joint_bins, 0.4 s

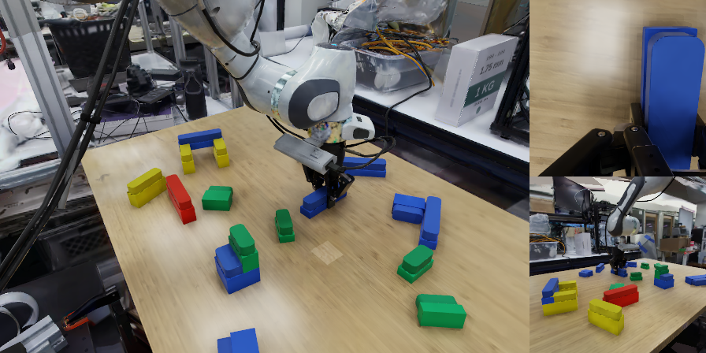R joints 11 43 -4 -96 5 140 -2, 672 83 15, 0 0 -100, -10 99 0, 32. Camera 222 -383 512, 44 71 -56, 83 -55 -5

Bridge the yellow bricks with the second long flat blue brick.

133 118 129 121 125 123 140 1
